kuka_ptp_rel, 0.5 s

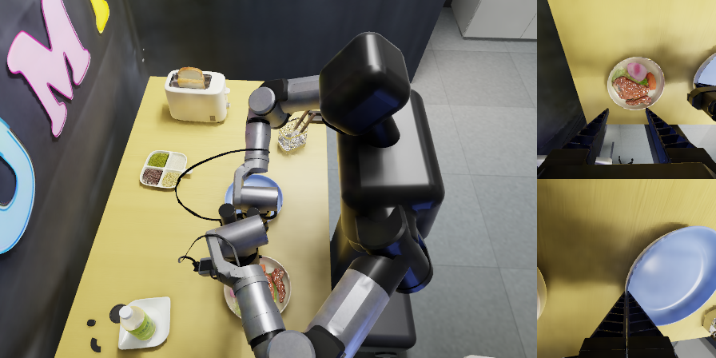R joints -79 -23 89 -91 -69 82 -14, 283 -52 33, 6 -19 -98, 25 -95 20, 4. L joints -65 69 -56 -122 84 90 21, 295 198 186, 0 0 -100, 1 -100 0, 69. Camera 228 516 1183, 2 -55 -84, -100 -5 0

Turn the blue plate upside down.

R: PTP_REL {A1 2.07, A2 -14.89, A3 -7.66, A4 -15.72, A5 -1.12, A6 -4.91, A7 -0.07}
R: GRIP(0.0)
L: GRIP(70.2)
